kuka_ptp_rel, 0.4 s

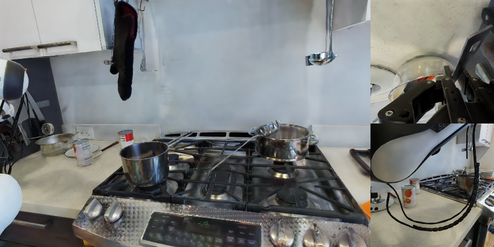R joints 47 33 28 -89 -61 140 92, 739 -332 122, 35 -51 -79, 93 32 21, 15. Camera -563 1 428, 61 -75 -26, -79 -61 -8

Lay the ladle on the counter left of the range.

PTP_REL {A1 -2.24, A2 -8.45, A3 -0.53, A4 -13.27, A5 -4.52, A6 9.44, A7 -5.32}
GRIP(0.5)
